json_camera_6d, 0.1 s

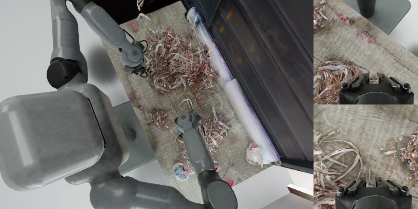R 137 125 1174, 1 15 99, -71 -70 12, 20. L -103 -175 1130, 0 16 99, -89 -45 7, 20. Camera 1220, 0 -16 -99
{"right": {"position": [0.137, 0.125, 1.174], "rotation": [-0.708, 0.699, -0.100, -0.706, -0.698, 0.118], "gripper": 0.020}, "left": {"position": [-0.103, -0.175, 1.130], "rotation": [-0.458, 0.878, -0.142, -0.889, -0.452, 0.074], "gripper": 0.020}}

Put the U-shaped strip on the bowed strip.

{"right": {"position": [0.135, 0.132, 1.195], "rotation": [-0.708, 0.699, -0.105, -0.707, -0.698, 0.119], "gripper": 0.020}, "left": {"position": [-0.103, -0.175, 1.130], "rotation": [-0.457, 0.878, -0.141, -0.890, -0.451, 0.074], "gripper": 0.020}}
